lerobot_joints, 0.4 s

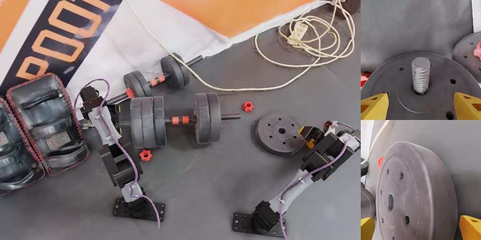R joints -45 125 84 -49 -58 -21, 379 -412 54, 60 60 -53, -9 -61 -79, 80. L joints 35 86 73 -61 22 -67, 293 359 158, 41 -17 -90, 91 20 38, 62. Camera -361 20 1265, 53 7 -84, 13 -99 0
{"right_j1.pos": -45.0, "right_j2.pos": 124.9, "right_j3.pos": 84.5, "right_j4.pos": -49.3, "right_j5.pos": -57.5, "right_j6.pos": -21.4, "right_grip.pos": 86, "left_j1.pos": 34.7, "left_j2.pos": 86.4, "left_j3.pos": 72.6, "left_j4.pos": -61.4, "left_j5.pos": 21.9, "left_j6.pos": -67.4, "left_grip.pos": 66}

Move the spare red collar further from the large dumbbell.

{"right_j1.pos": -50.6, "right_j2.pos": 124.1, "right_j3.pos": 88.5, "right_j4.pos": -66.0, "right_j5.pos": -51.3, "right_j6.pos": -23.8, "right_grip.pos": 86, "left_j1.pos": 34.7, "left_j2.pos": 86.5, "left_j3.pos": 72.6, "left_j4.pos": -61.4, "left_j5.pos": 21.9, "left_j6.pos": -67.4, "left_grip.pos": 67}
